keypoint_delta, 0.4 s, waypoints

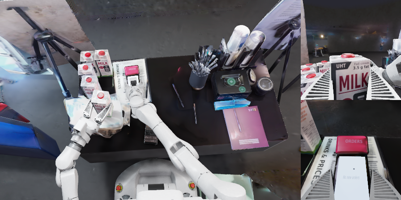R -117 1298 695, -13 64 75, 99 1 16, 89. L -251 1087 482, 42 0 91, 91 3 -42, 84. Camera 1324, -1 91 41, 100 1 0

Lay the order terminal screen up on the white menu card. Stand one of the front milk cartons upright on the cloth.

R501501500541502507462501494 L499501500464499517537502483
